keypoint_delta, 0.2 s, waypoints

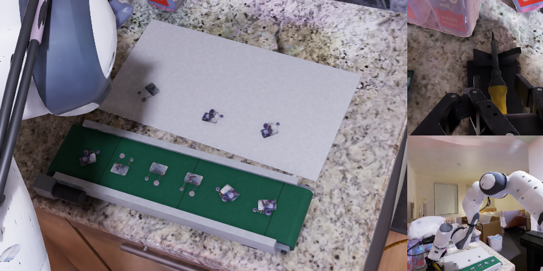R -355 802 707, 2 82 57, 100 1 -5, 46. Camera 863, -14 84 52, 99 16 0

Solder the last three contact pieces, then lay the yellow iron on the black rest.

R502465504495510484504510485
